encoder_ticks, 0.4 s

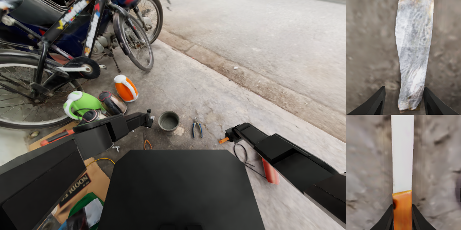R joints -17 30 36 -49 -101 -50 26, 425 -391 12, 0 0 -100, -91 -41 0, 21. L joints 35 -19 -76 35 67 7 -41, 537 235 12, 8 -1 -100, -22 -98 0, 45. Torso joints 329. Base. Camera 217 24 752, 49 1 -87, 0 -100 -1
1856,2394,2460,1488,900,1482,2348,21,2450,1834,1180,2451,2811,2127,1586,45,329,0,0,2048

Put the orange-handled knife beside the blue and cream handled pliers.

1856,2393,2461,1496,901,1488,2348,10,2452,1840,1180,2446,2811,2128,1591,33,329,0,0,2048
